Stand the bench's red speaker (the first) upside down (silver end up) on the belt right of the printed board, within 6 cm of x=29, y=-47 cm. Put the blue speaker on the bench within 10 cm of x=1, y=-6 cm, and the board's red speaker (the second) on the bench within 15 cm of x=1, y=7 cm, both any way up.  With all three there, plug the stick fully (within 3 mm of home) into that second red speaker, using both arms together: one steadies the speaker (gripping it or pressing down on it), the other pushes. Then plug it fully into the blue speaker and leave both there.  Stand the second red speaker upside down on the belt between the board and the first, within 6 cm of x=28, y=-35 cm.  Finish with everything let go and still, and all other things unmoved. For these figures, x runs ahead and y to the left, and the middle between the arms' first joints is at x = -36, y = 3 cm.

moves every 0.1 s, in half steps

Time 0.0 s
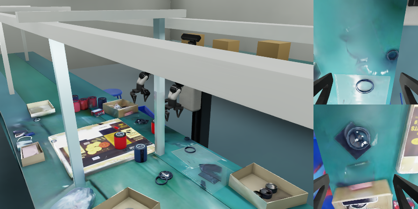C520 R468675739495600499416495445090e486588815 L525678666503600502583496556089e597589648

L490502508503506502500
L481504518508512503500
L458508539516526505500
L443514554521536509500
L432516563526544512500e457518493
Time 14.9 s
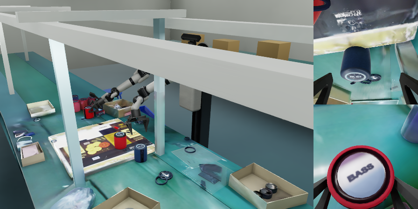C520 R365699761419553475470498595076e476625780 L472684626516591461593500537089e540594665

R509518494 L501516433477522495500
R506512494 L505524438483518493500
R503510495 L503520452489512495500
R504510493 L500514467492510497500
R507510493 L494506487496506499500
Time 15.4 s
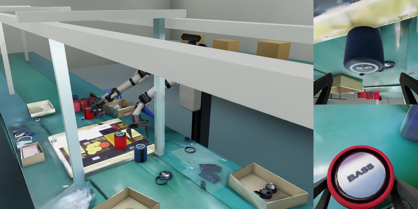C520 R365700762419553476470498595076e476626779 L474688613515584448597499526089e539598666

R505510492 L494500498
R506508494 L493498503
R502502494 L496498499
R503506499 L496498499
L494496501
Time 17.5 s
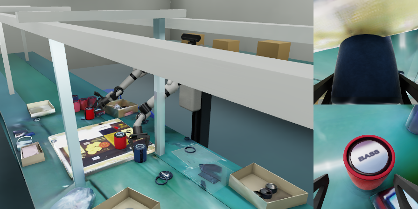C520 R376697761421554472467500594090e478617794 L475702603513584447597500525076e531610673

R534464525513492499500 L501502503502500501487
R534462510521478497500 L499502502502498501487
R532458499531468496500 L499502502502498501487
R532458488538462494500
R531458475539458492500
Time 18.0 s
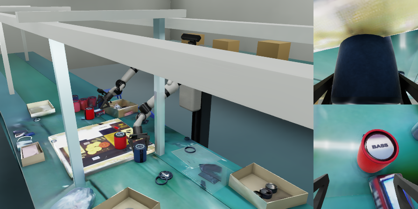C520 R386690759431565468444481581090e479604802 L475702603513584447597501525076e531610673

R527458465539456492500
R526460464539456492500
R527464463539456492500
R526466457539456492500
R527468451534456491500e498456463
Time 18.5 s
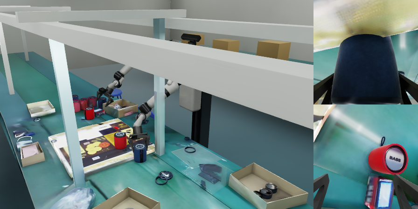C520 R394682752450581470417465543090e479592799 L475702603513584447597501525076e531610673

R527468448533458493500
R515474467527470496500
R504478479518482498500
R503492495508492498500
R502502504
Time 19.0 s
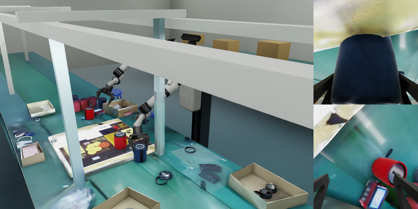C520 R397677744458587475410463521090e479586793 L475702603513584447597501525076e531610673

R503504507
R501504506
R501504506
R501504506
R502502504
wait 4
L502496501
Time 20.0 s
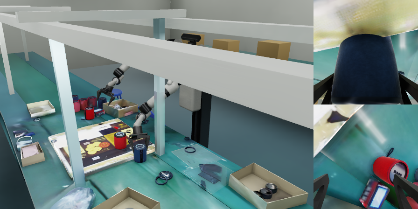C520 R397678745459588475409463520090e479586793 L475702603513584447597501525076e532610672

L503488499
L501468498
L499448497
L492434504
L481422514
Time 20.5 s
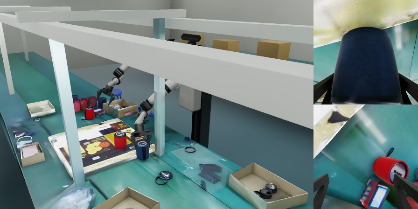C520 R397678745459588475409463520090e479586793 L478697607515585450597498525077e535604670

L474430540495500504490
L472444565495500504490
L481464583494498501490
L485470593494496501490
L490474599494494501490
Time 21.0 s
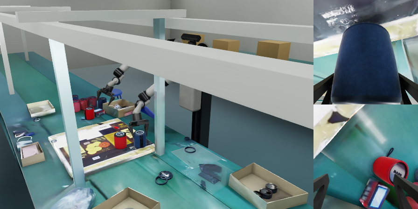C520 R397678745459588475409463520090e479586793 L474690628516585450596498528077e536595670

L492476607496494502490
L496480619496494502490
L502484621496492502490
L508486620496490502490e481498526
L509488621496492502490e477502531
